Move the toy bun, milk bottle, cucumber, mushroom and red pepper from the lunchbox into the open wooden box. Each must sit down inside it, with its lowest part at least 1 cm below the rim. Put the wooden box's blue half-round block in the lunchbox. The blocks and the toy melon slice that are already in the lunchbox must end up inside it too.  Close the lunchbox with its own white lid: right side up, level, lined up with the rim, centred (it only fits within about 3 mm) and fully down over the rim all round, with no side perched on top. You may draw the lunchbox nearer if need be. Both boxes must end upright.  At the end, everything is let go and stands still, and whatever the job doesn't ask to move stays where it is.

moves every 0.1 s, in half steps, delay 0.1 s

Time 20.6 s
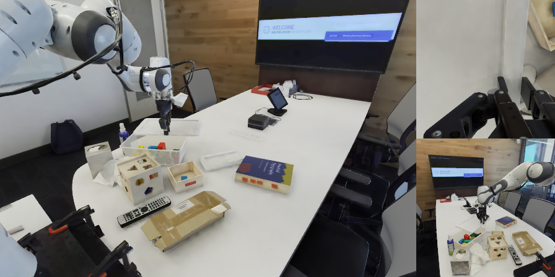C526 R444610495500600500493500400023e420496388

R503466481
R504464484
R505464485
R505470487
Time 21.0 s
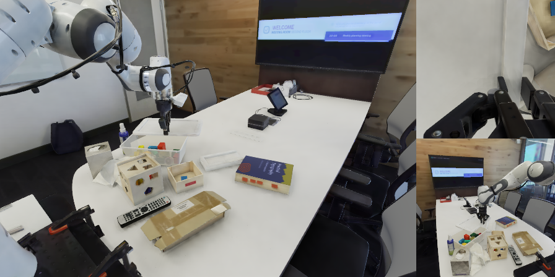C526 R444608493499600500492500400023e421494387

R503482490
R500496496
R498504499
R499508502
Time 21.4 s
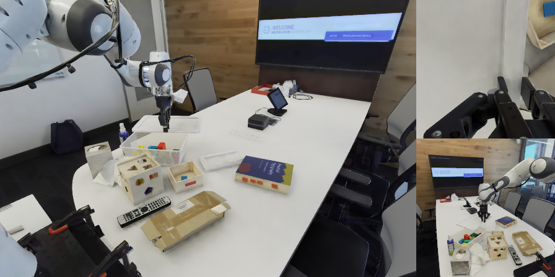C526 R445605492499600500493500400023e421491385

R502506505
R505504507
R505504507
R505504507
R505504507
R504504509
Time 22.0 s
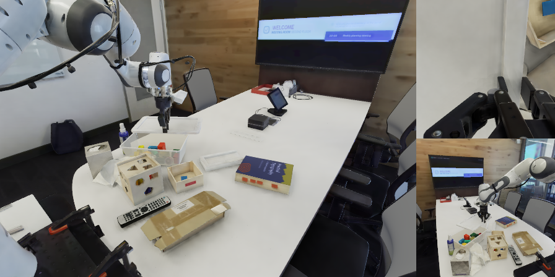C526 R444606491499600499493499400023e421491385

R504504509
R504504509
R503504508
R503504508
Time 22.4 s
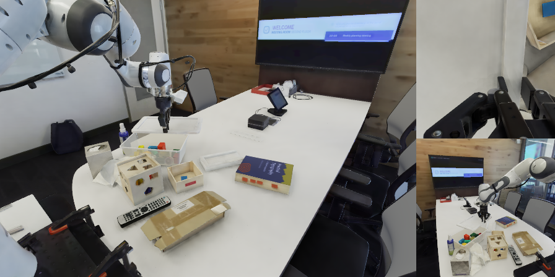C526 R444606491499600499494499400023e421492385

R501504507
R500502504
hold
hold
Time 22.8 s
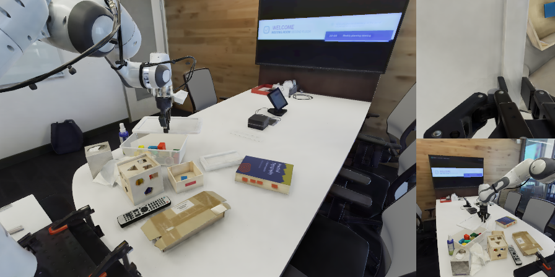C526 R445606492499600500493500400023e421492386

hold
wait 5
R507502495500504500490e503500499
R528508485498516499490e508502497
R556520470497532501490e517504493
